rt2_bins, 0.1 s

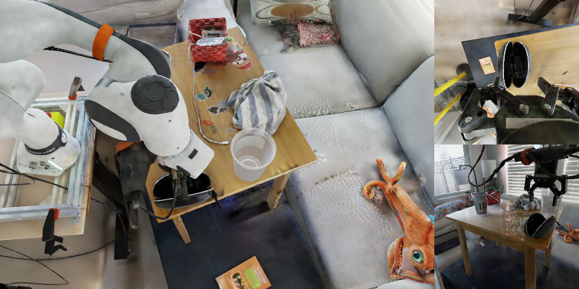R 467 -251 122, 0 0 -100, -12 99 0, 88. Camera 539 -530 838, 3 45 -89, 100 -8 0

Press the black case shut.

0 128 128 128 128 128 128 0
